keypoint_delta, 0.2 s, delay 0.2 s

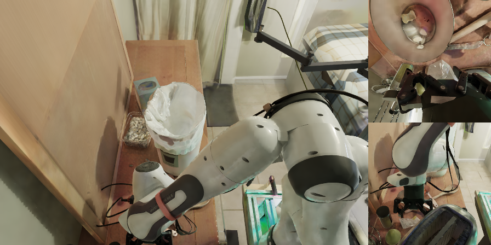R -112 930 252, -3 91 -42, 100 2 -4, 85. Camera 941, 0 74 67, 100 0 0

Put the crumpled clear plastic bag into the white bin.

R500500500545501498455499502
